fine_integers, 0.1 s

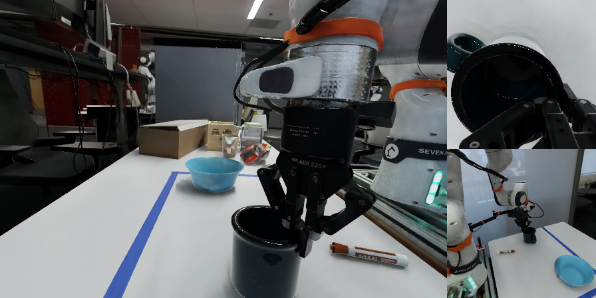R 376 237 93, 0 2 -100, -66 75 1, 12. Camera 500 466 258, -9 -97 -22, -100 8 6
37591,23735,9288,-11056,29336,261,1237

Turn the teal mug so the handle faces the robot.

39277,24380,10464,-5673,30891,79,0
